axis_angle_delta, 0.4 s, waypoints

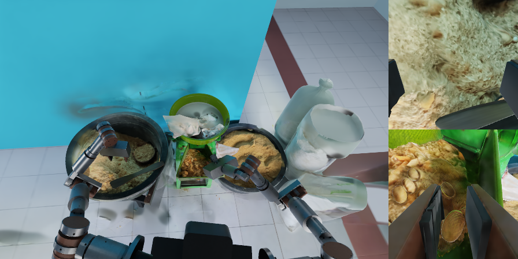R 466 -27 662, 54 41 -73, 58 -81 -2, 17. L 461 452 622, 0 1 -100, 2 -100 -1, 72. Camera -90 40 1741, 57 3 -82, 9 -100 3

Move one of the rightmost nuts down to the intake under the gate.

right position: 0.2 0.6 1.6; rotation: 0.22 -0.18 -0.96 16.8; gripper: 1.0
left position: 0.0 0.0 0.0
